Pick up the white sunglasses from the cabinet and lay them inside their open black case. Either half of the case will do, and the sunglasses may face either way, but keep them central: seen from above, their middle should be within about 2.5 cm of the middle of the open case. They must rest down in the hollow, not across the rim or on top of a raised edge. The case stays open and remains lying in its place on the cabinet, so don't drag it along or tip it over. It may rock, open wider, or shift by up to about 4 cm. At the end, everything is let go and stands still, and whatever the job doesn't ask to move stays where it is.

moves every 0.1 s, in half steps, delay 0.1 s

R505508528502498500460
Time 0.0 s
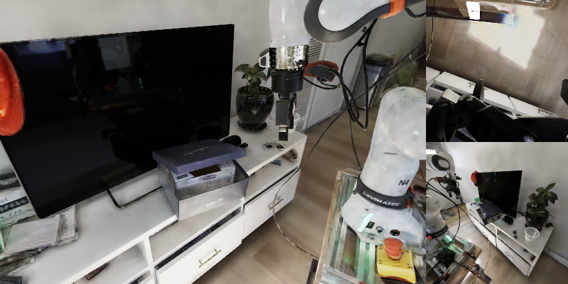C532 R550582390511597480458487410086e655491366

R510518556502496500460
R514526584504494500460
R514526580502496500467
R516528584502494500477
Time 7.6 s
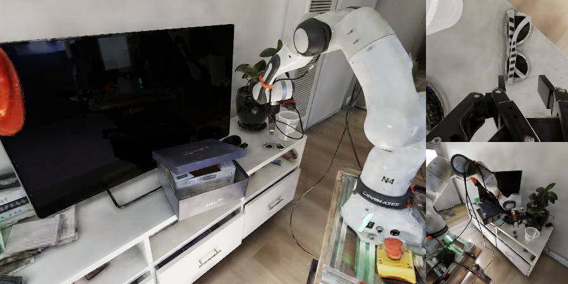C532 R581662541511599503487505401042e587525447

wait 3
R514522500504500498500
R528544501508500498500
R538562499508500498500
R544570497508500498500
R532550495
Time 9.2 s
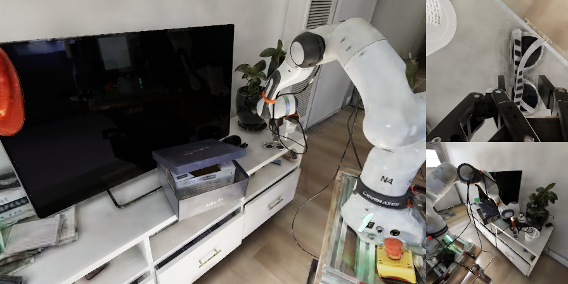C532 R588679541512599508486510401042e588534452

R500518506
R500518504
R500520504
R500520504
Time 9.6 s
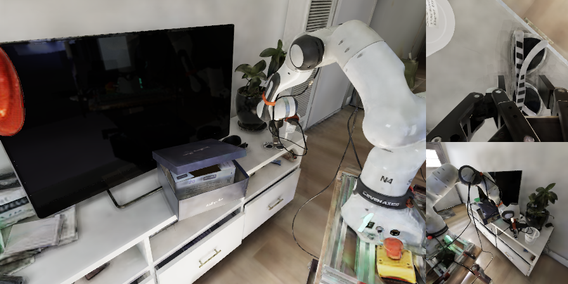C532 R589682541512599508486510401042e588537453

R500514504
R500508504
R500504504
hold
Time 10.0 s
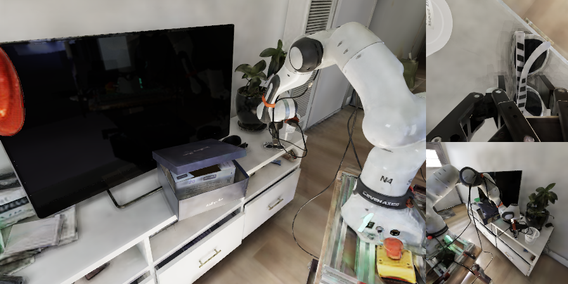C532 R589683541512599508487510401042e588538453

hold
hold
hold
hold
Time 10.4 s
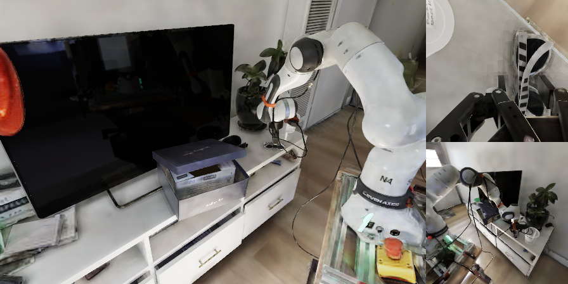C532 R589683542512599508487510401042e588538454

hold
R500500500500500500460
R500500500500500500460
R500498500500500500461
R500498500500500500470
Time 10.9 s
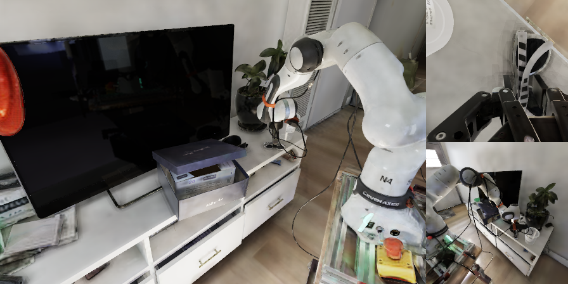C532 R589683542512599508487510401016e588538454

R500500500500500500480
R500500500500500500490
R500500500500500500492
R500500500500500500492
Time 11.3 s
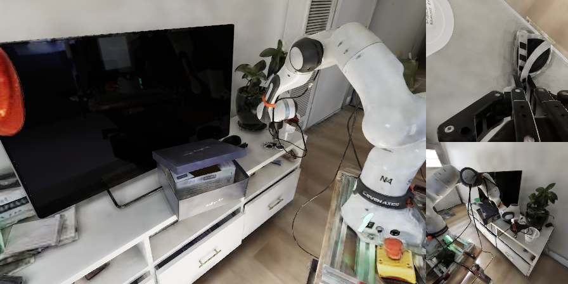C532 R589683542512599508487510401008e588537453

R500500500500500500492
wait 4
R496462496
R492426492
R488398488502486500492
R487380478504470500492
R473376463504460500492
R459380453504454500492
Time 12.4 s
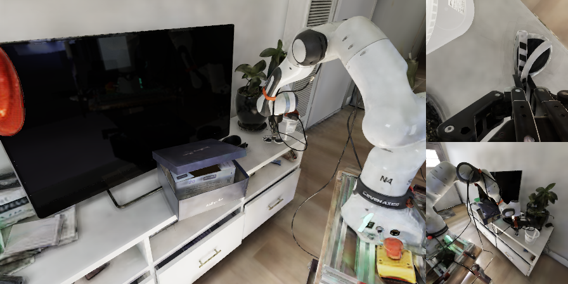C532 R586670545509599513497514401008e589530450

R438408446506454500492
R424436442506454498492
R442462448504464498492
R441482452504468496492
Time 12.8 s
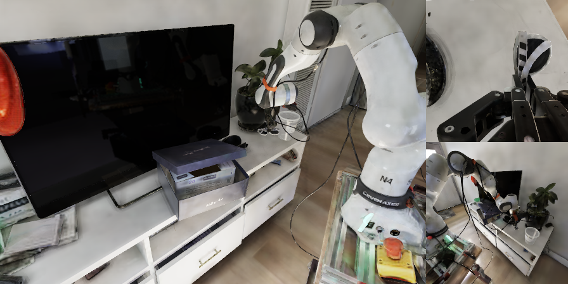C532 R573660540503598518520517404008e589520446

R437490458504470496492
R441490464504474496492
R431490464504474498492
R425490464504474498492
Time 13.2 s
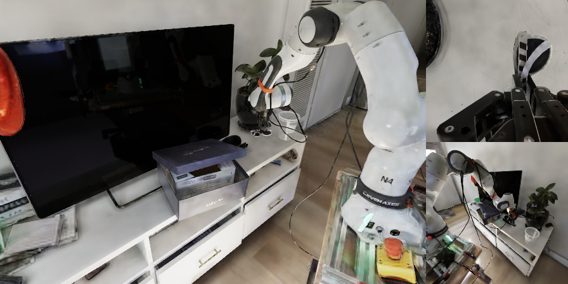C532 R562660537500598521532520407008e587519444

R435490468504476496492
R431492468504474496492
R427492468506472496492
R435494472506474498492
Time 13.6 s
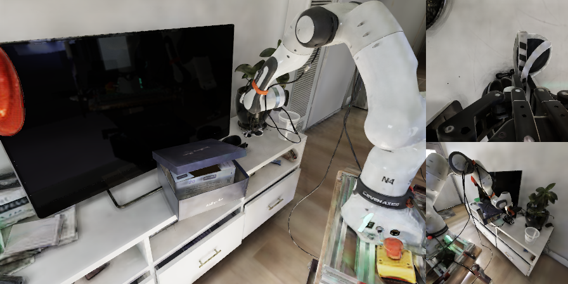C532 R551660534497597522542521412008e585519442

R429496472506474498492
R431500474506474496492
R435502476506476496492
R455502483504482496492
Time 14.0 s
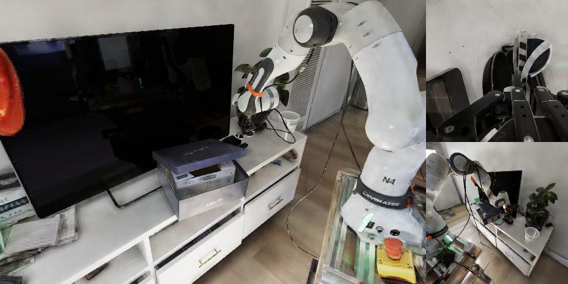C532 R540659531494597524552524418008e582519441

R462504489504484496492
R468504493504486496492
R470504495504486496492
R470504495504488496492
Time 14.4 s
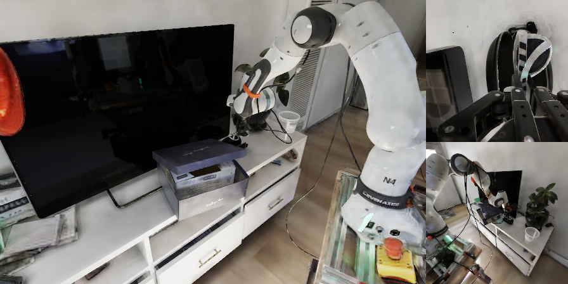C532 R534659529492597525557525422008e580520440

R474504495504490498492
R476504495504490498492
R480504495504490496492
R480504495504490496492
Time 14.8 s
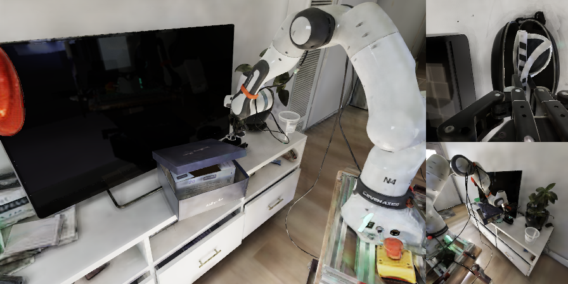C532 R530659529491596525560526424008e579521440

R480504495504492496492
R484504494502492496492
R490504496502494496492
R496504498502496496492
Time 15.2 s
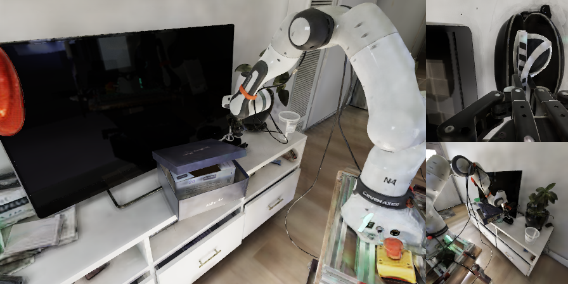C532 R528659528490596525562526426008e579521440

R500504498
R500504498
R500504496
R500504498
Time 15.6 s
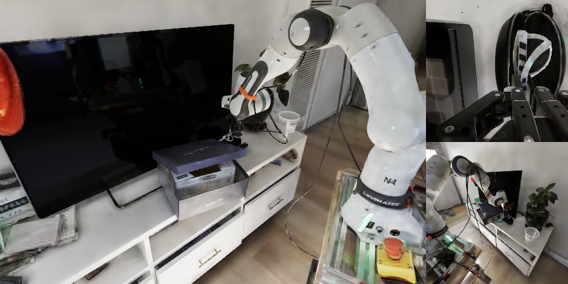C532 R528659528490596526563526427008e579521440

hold
hold
hold
hold
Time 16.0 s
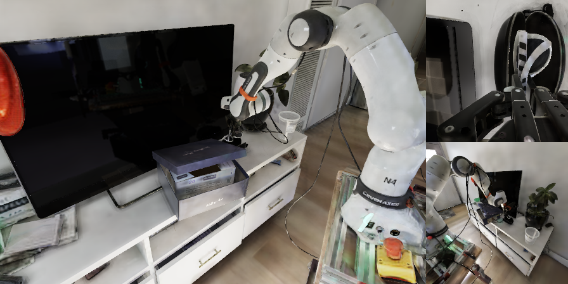C532 R528660528491596526564525427008e578522440

hold
hold
hold
hold
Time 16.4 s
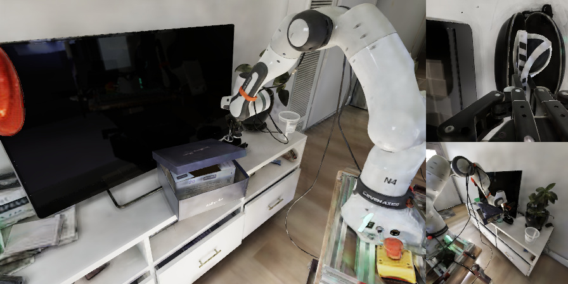C532 R528660528492596526563525427008e578522440

R504512500500498500492
R506526502500496500492
R506538504
R502546508
R498548512
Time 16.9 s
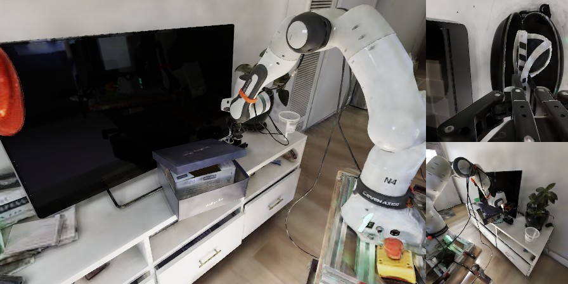C532 R529664527492596526564525427008e577524441

R496548514
R496532514
R498530510
R500526508
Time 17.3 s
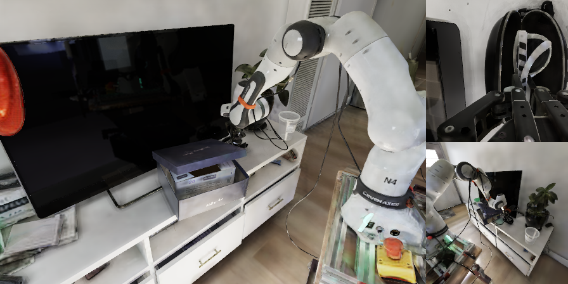C532 R528670528492596526564524427008e576529443

R502524506
R502518506
R502516504
R504514504
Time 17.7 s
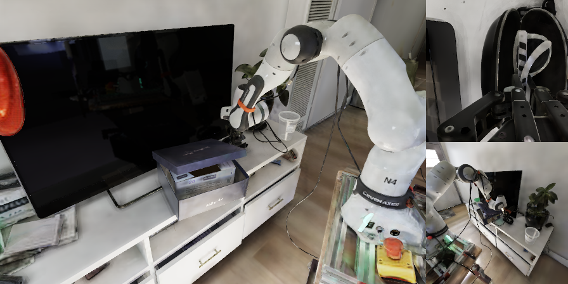C532 R528673528492596526564524427008e575531444

R506516502
R506516500
R506516500
R504510502
